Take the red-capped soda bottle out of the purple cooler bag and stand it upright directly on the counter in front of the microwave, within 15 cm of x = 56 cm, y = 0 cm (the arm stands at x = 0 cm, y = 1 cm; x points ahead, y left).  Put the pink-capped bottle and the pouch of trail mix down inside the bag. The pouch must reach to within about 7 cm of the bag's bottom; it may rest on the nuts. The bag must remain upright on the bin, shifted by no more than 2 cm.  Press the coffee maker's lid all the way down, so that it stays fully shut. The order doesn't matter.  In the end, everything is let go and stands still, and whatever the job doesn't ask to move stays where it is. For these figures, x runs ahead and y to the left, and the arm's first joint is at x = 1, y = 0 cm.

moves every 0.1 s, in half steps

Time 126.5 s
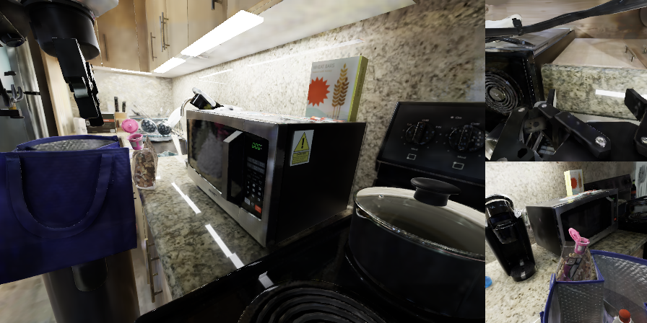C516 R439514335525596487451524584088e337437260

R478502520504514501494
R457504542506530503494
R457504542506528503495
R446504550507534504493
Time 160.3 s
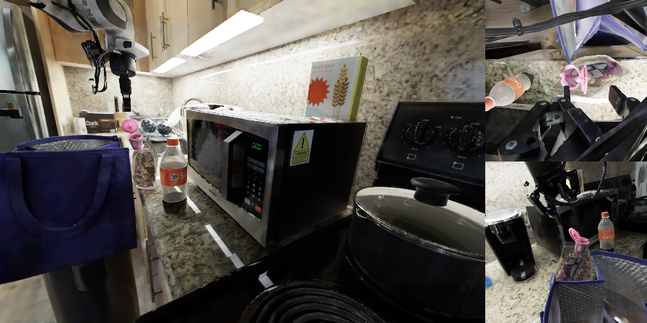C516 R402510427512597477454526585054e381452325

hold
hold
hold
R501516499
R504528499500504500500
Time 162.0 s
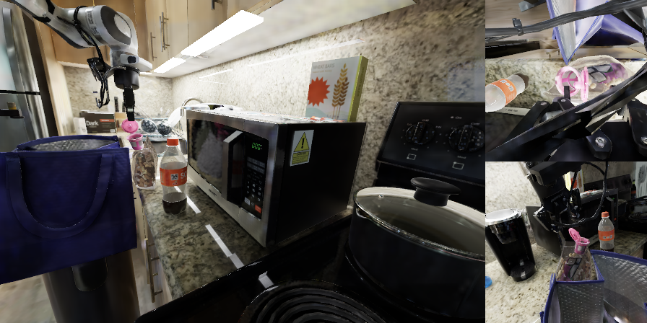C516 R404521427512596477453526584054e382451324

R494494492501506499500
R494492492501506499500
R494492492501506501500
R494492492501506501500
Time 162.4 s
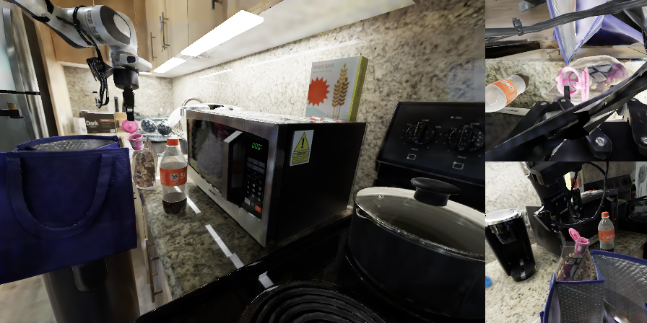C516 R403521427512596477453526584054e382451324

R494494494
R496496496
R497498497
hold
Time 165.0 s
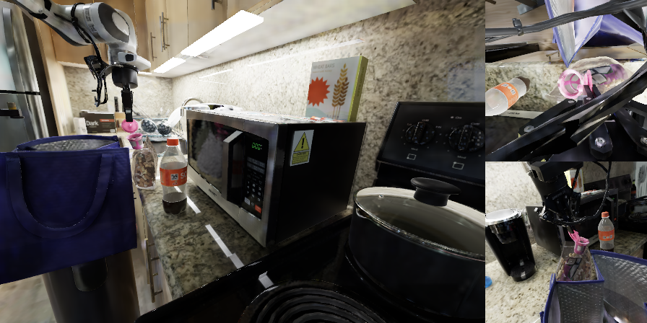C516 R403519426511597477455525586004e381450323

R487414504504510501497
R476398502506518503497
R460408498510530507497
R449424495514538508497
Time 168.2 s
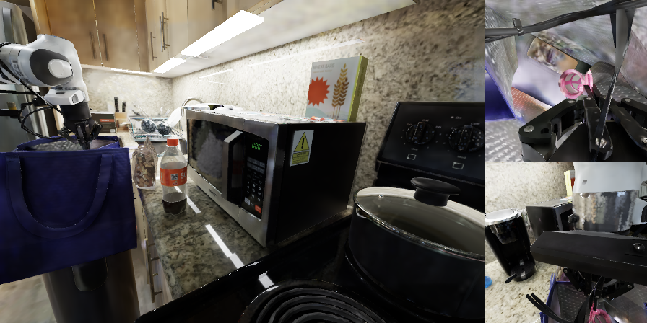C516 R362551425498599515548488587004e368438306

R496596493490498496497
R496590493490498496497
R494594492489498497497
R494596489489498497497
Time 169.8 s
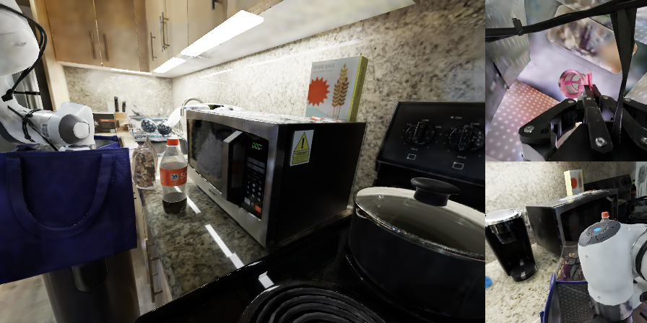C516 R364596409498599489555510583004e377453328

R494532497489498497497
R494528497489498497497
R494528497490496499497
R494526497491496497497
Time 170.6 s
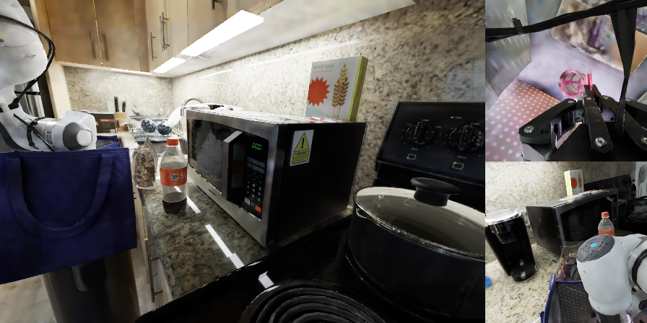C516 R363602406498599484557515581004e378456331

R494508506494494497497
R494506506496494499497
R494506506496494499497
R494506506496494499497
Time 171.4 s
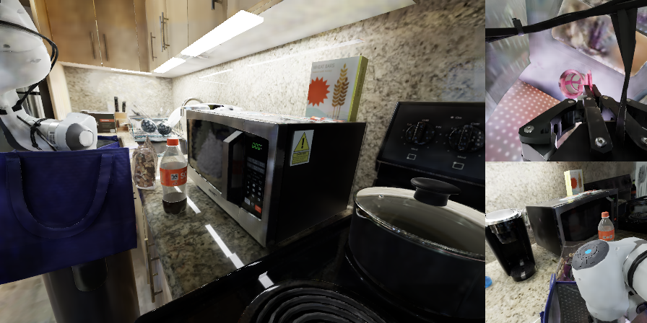C516 R363603407499598481555516582004e378458333

hold
hold
hold
hold
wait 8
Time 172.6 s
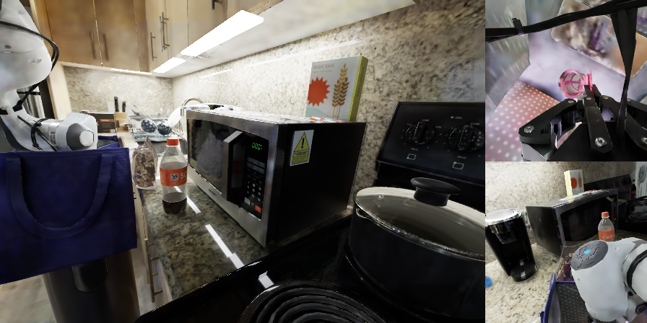C516 R363603407499598481555516582004e379458333

hold
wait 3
R501498496501498499527
R500498497501498499527
R501500499500500500524
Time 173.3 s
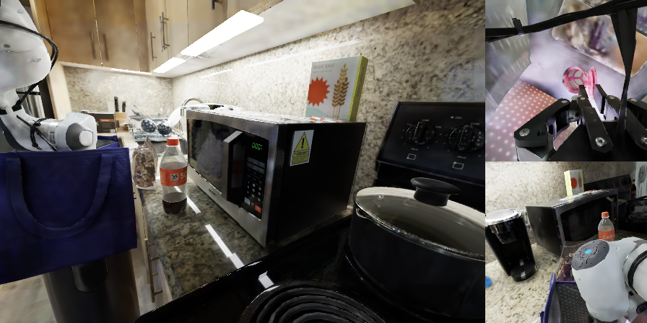C516 R363603407499598481555516582021e379458333

R500500500500500500514
R500502500500500500505
hold
hold
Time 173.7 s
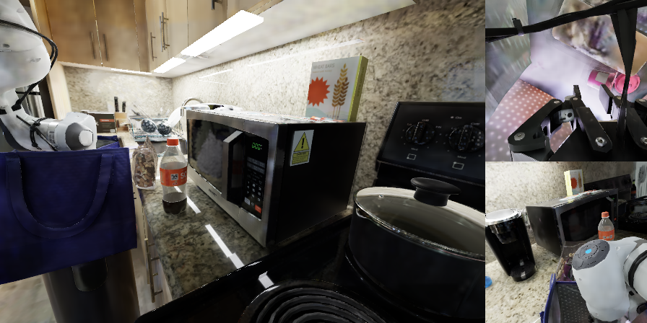C516 R363603407499598481555516582031e378458333

hold
hold
hold
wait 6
R499460524511496500500
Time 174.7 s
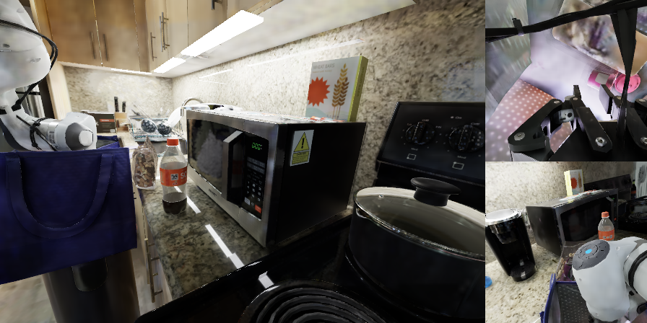C516 R363603407499598481555516582031e378457332

R501418545524492498500
R501378562533490498500
R500354561534488499500
R499344552531488500500
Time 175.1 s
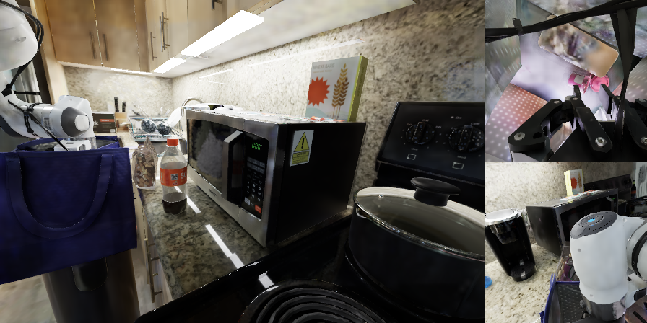C516 R363587417501600496552503585031e376451326

R496344544528488502500
R495346537527488504500
R492348531524490504500
R490348524520492505500
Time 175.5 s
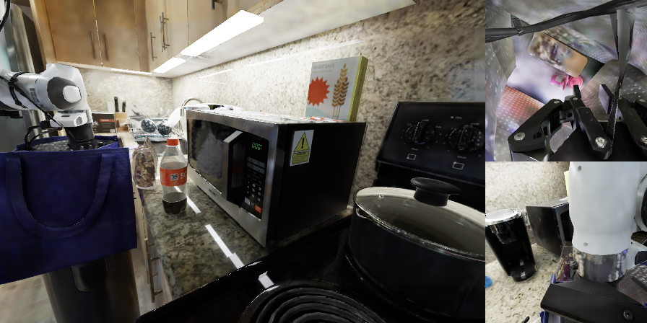C516 R362564425501600510549491587031e372443315

R490348519517494505500
R490346510513494507500
R490342507511494508500
R490340507509496508500
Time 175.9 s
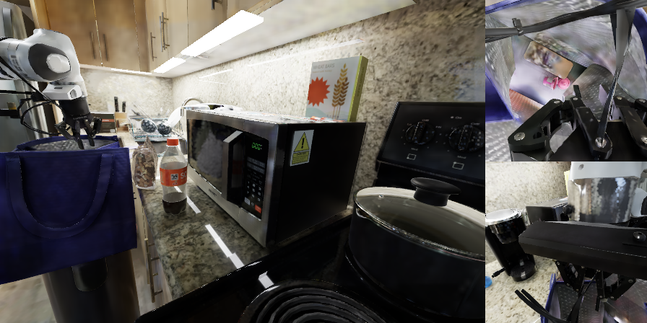C516 R361545427499598517548485586031e367437305

R490338507507498510500
R507364513502504507505
R526390519497510506505
R551438527486520500514
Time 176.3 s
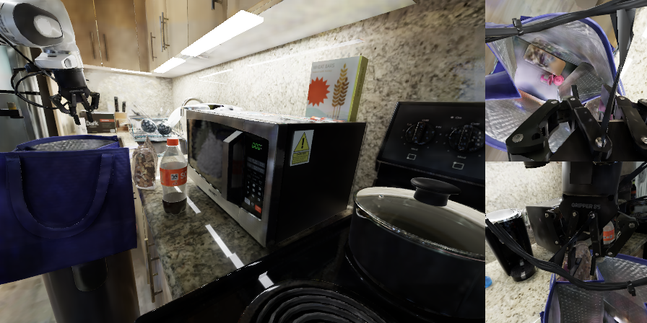C516 R363522428499598520551483584037e363435298

R570478534477530498510
R583504541472536495518
R587518551470538493510
R587522557467540493518
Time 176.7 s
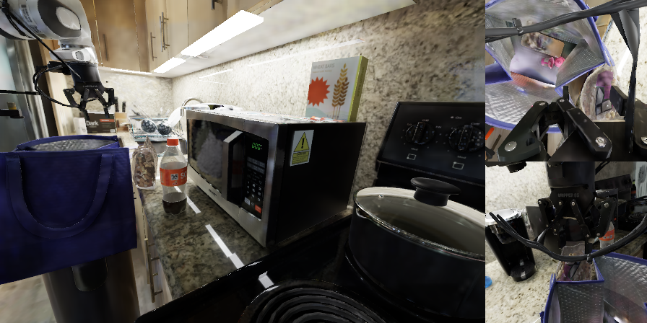C516 R376520429507599507564490576057e368438305

R584522560469540492510
R582520562469540492520
R582520562469542492511
R577526558470540491516
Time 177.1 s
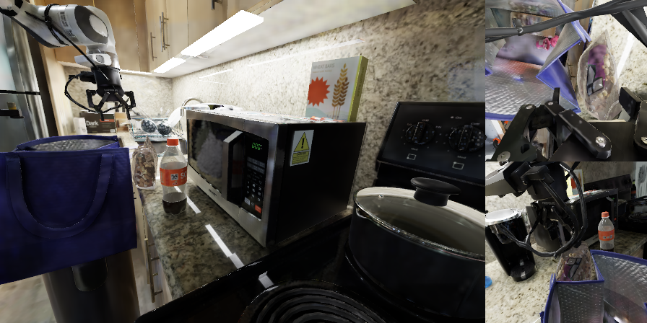C516 R389522433514598489578496563078e375447321

R573534554470538491507
R562550546472530492506
R553562540473526491500
R539574529477518492500
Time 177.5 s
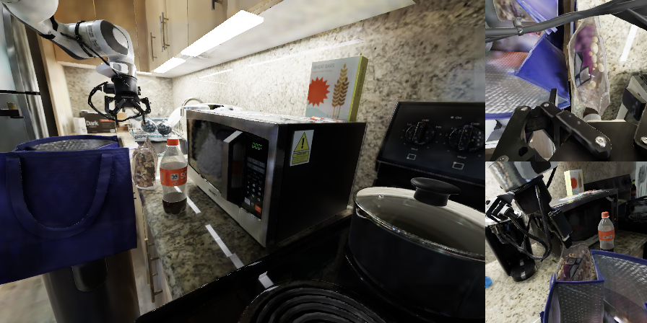C516 R398527436517595475585498552084e378459334

R526576522480512492500
R516570515483508495500
R510558510487506496500
R509546508490504496500
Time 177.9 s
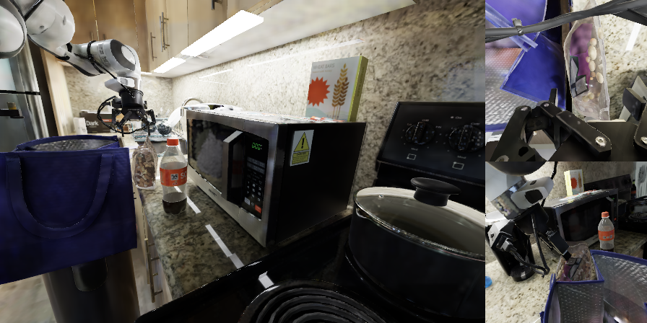C516 R401537437520592465588499548084e377470343

R507538504491502497500
R506532503493502499500
R506528503493502499500
R506528503493502499500e485530519
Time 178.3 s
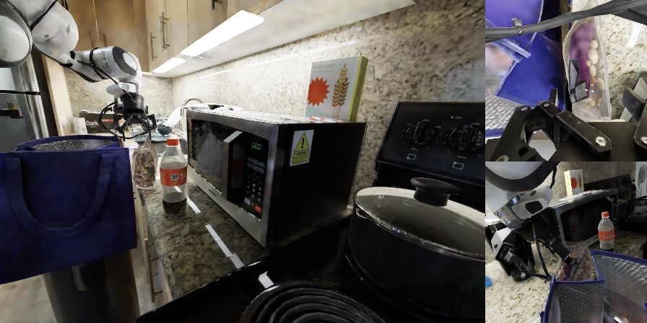C516 R402541437522590462588499548084e377474345

R506528503494502497500e485528519
R500530503
R496526504
R494520506497498506500
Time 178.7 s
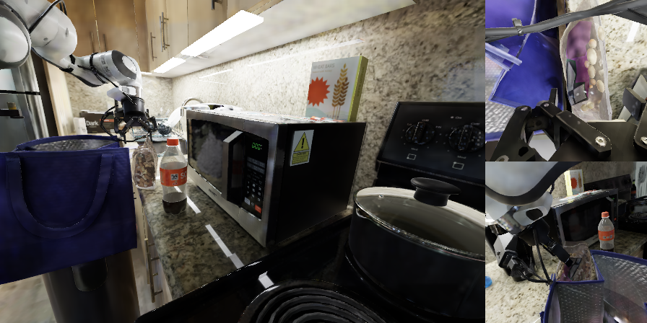C516 R403543436524588460588497547084e375475346

R497518506499500507500
R496516507499500507500
R494516506499498507500
R493514507499498507500
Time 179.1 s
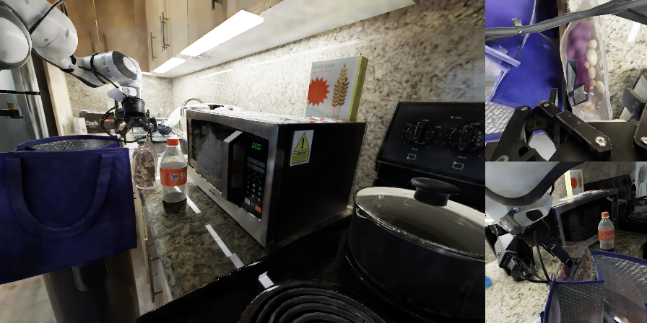C516 R403544436523589460588498546084e375476347

R496512507
R497508506
R499504501
hold
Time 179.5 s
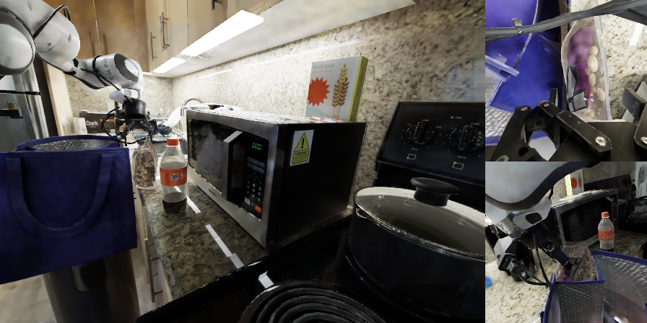C516 R403546437522589460588500547084e375478348

R500496497
R500496497
hold
hold
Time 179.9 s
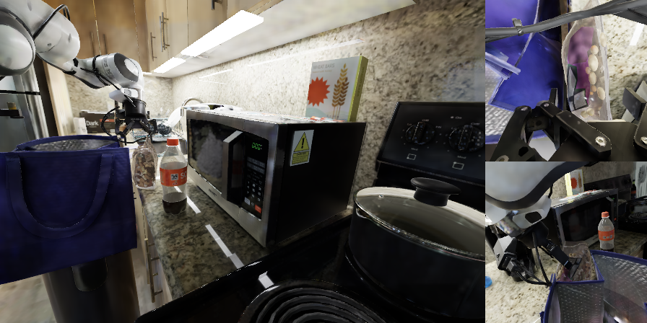C516 R403545437522589460588500547084e375478348

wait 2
R506518491494500497500
R511536486490500493500
R514552483486500492500
R517560483484500490500
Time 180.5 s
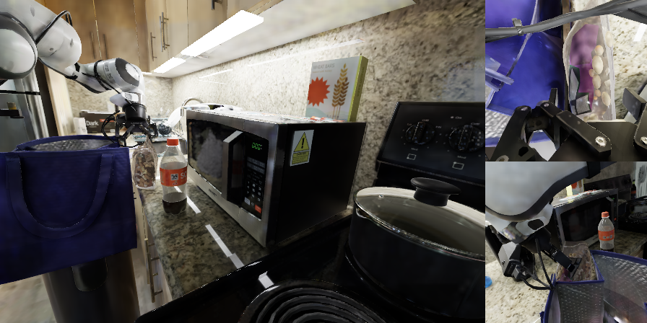C516 R403549435522587456588501547084e375479348

R517544488489498489500
R518536493490498490500
R517528494493498490500
R515522496493498490500
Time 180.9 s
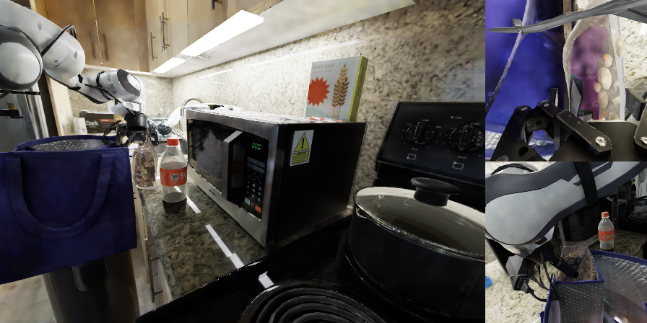C516 R405556433525584451588502547084e374484351

R514516497494498492500
R513514498494498492500
R513514498496498493500
R513514498496498493500
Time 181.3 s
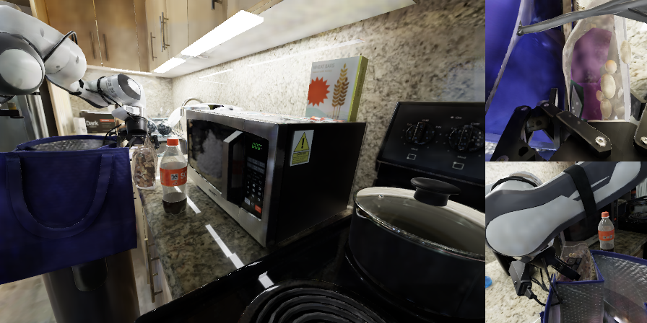C516 R405559432526581448588501547084e374487352

R514516497496498493500
R514516497494498492500
R513512498496498493500e487518507
R511506503497498494500
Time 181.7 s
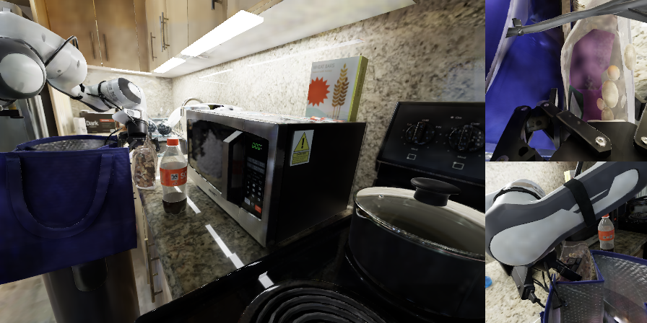C516 R407562431528579446588501547084e373489352

R507502504
R503500506
hold
hold
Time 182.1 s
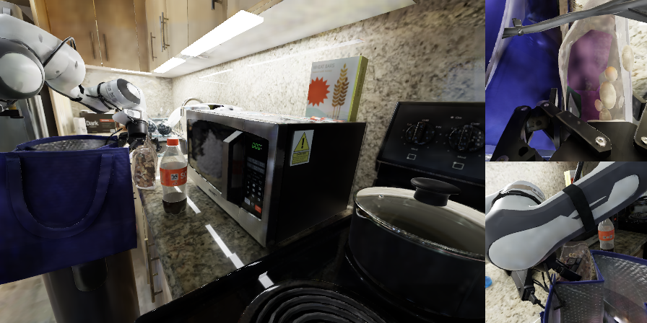C516 R407562431530579446588500548084e372490353

hold
hold
hold
R500502500500500500460
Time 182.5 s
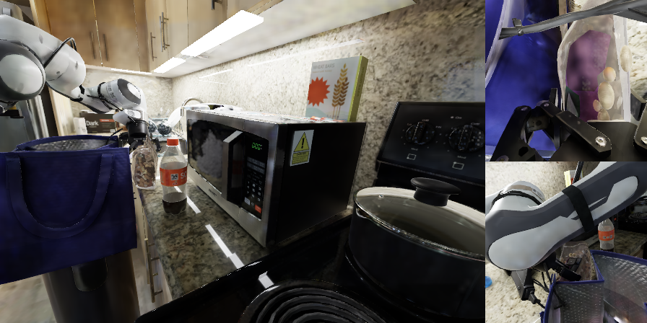C516 R407562431530579446588500548083e372490353

R499500499500500500460
R499500499500500500460
R500500500501500499460
R500502500501500499460
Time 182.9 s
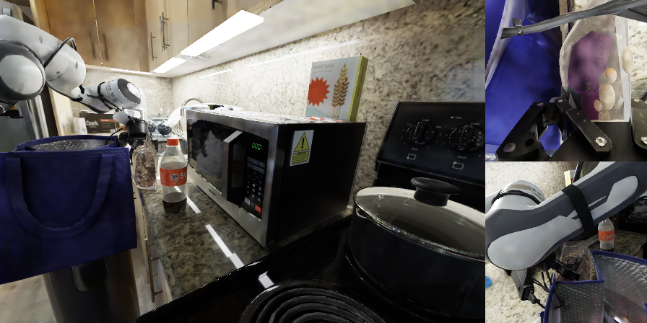C516 R407562431529579446588500548060e372490353

R501502499501500499460
R501502499501500499460
R500502500501500499460
hold
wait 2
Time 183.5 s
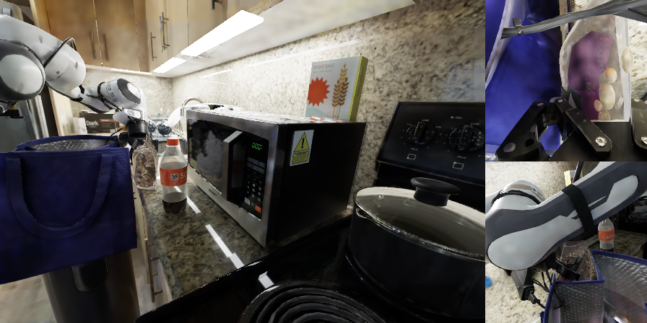C516 R407562431529579446588500548060e372490353

hold
hold
hold
hold
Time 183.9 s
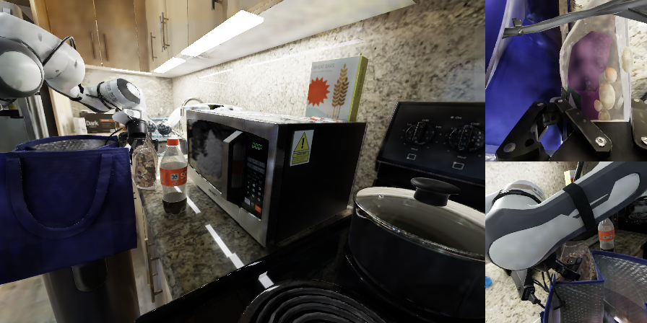C516 R407562431530579446588500548060e372489353

hold
hold
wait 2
R506476500503500503490
R511448500507500504490
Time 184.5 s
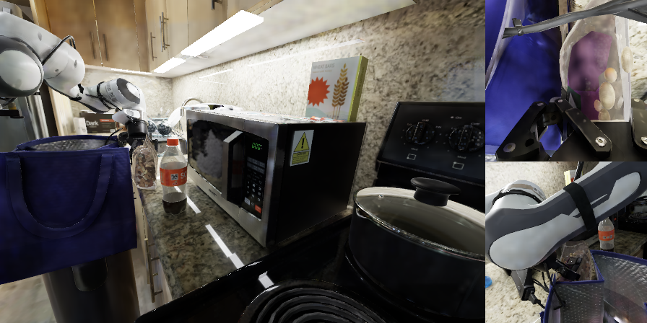C516 R407562431530579447588499548060e372487352

R511416503514498508490
R509384503520496514490
R500350503527492521490
R493332502532488525490
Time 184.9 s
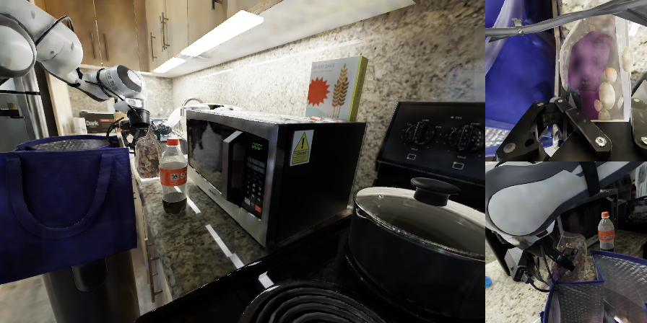C516 R409550435527586457587497549060e375478347

R487326499533482529490
R484330496533480529490
R479348490529474531490
R473364488525472532490
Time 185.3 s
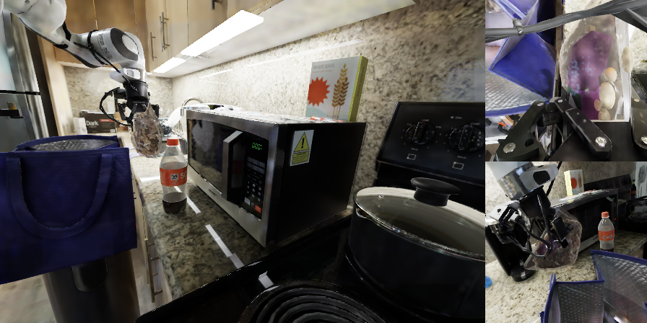C516 R407528437517595475583500556060e377462337

R466384484517466534490
R459398482513462535490
R456408482510458535490
R454410484509456534490
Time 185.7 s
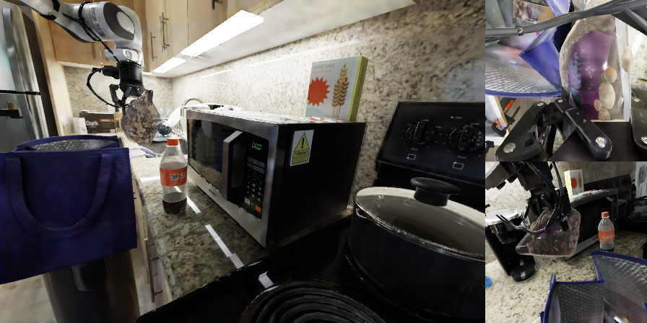C516 R401516436504599484572508569060e378454329

R452414481508454535490
R449414478505454535490
R446418475506454537490
R446422475506454537490
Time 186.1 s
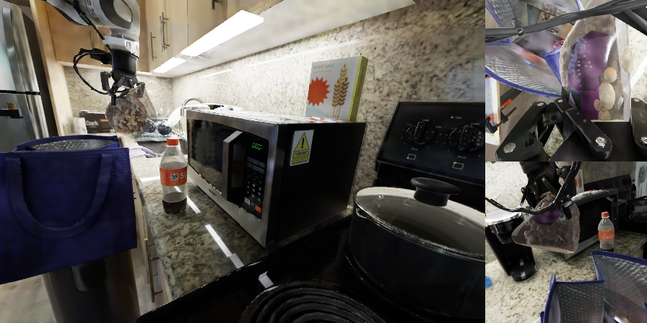C516 R393508434491599487555516582060e379451326

R446428475508452538490
R444434474508452538490
R442444474508452538490
R439450471509454537490
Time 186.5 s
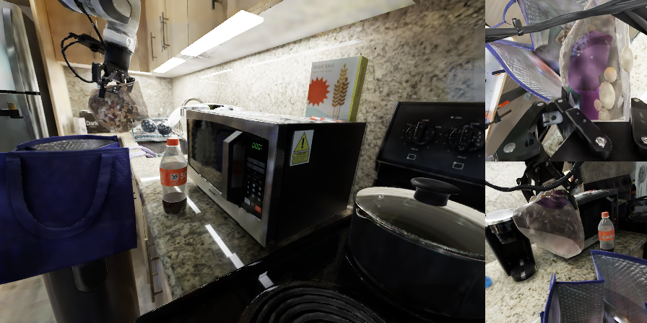C516 R383503431477596487533520592060e379450324

R437458467509454537490
R437460464509454537490
R436462460508452538490
R437462459508452538490
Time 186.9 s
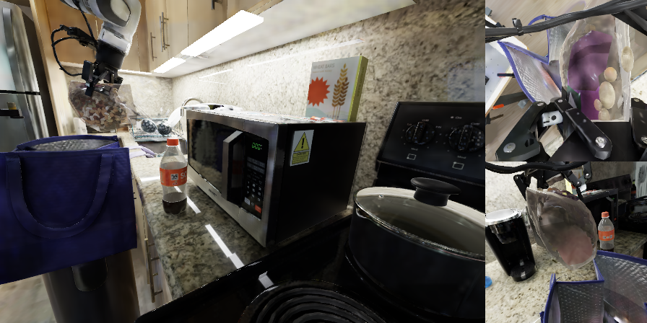C516 R373503428464592484510521597060e380449323

R439462460509452537490
R437460461509454537490
R437458461510454538490
R437458461510454538490
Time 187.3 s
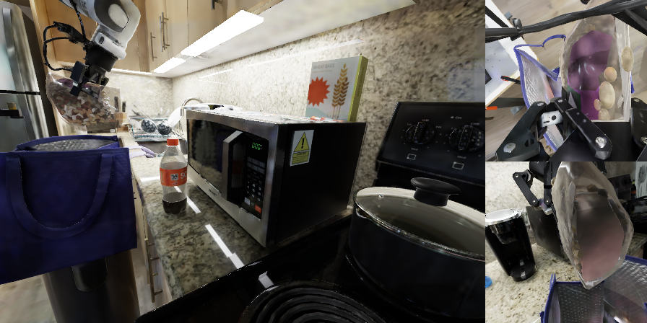C516 R362502424454586477487518597060e380449322

R440458461510452538490
R441458463510452538490
R449468470509458537490
R459480477510462535490
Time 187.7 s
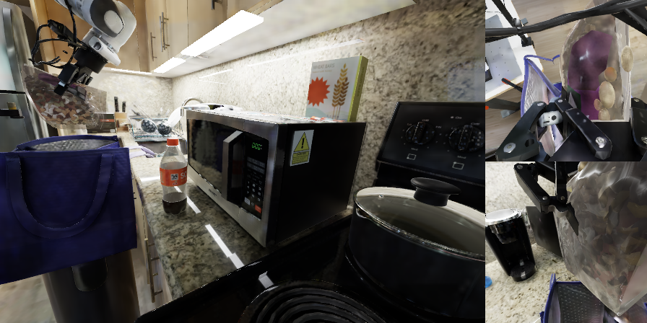C516 R354502419448580471467513594060e380449322

R477508486509472528490
R491530492509480522490
R503548500509488517490
R507556507510492513490
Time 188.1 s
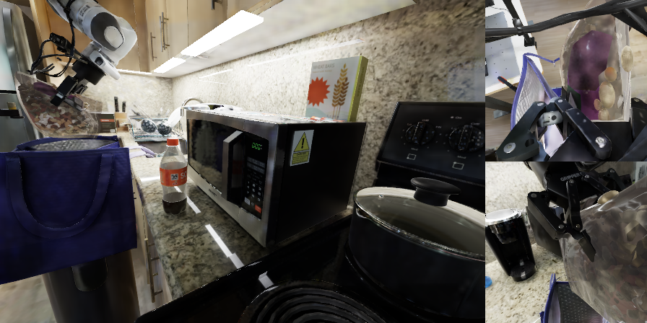C516 R350511417445576466457509590060e381449322

R509560508510494510490
R510562510510494507490
R510536510511494505490
R513538510511494503490
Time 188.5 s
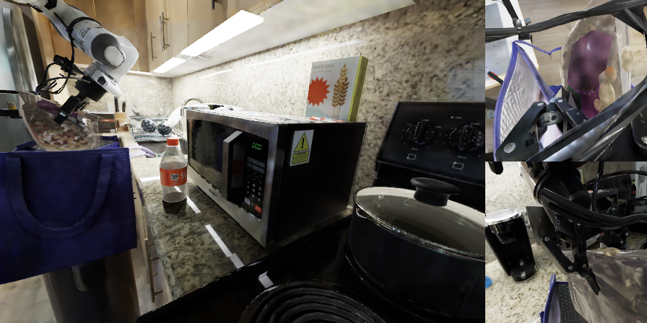C516 R350523417444576467457507590060e382449322

R516544512514494500490
R517534511513494498490
R516544510513494498490
R516548510514494497490
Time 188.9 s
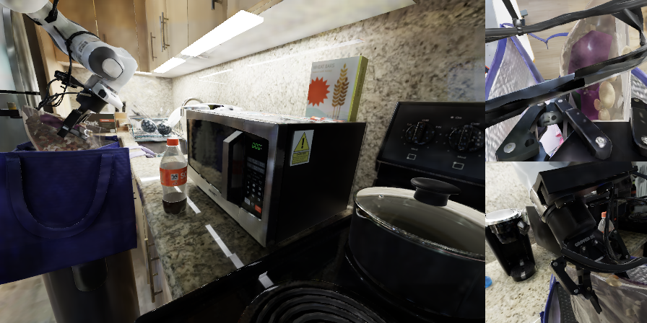C516 R350535417446578470457505590060e382449322

R516538510514494497490
R516544510514496494490
R514548511515496493490
R513536510514496494490
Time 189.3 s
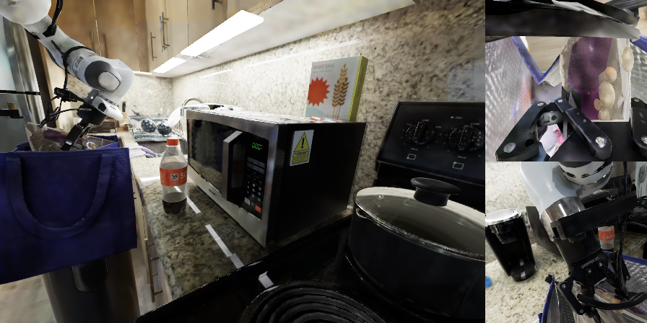C516 R351547417448581473458503591060e382449322

R511542508514494491490
R510548510515496490490
R510536513515494490490
R507542510515496490490
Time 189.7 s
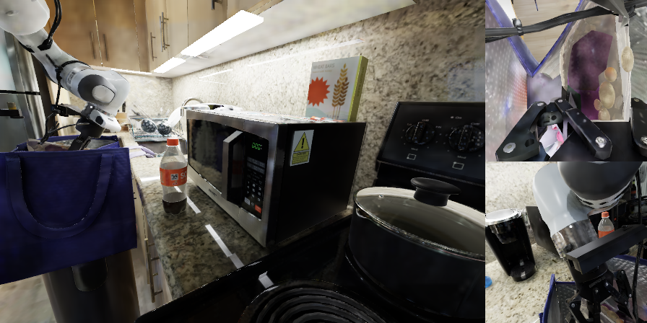C516 R351559416452585477459501591060e381449322

R509546511517496488490
R510534513515496490490
R509540511515496487490
R507546513515496487490e479498505
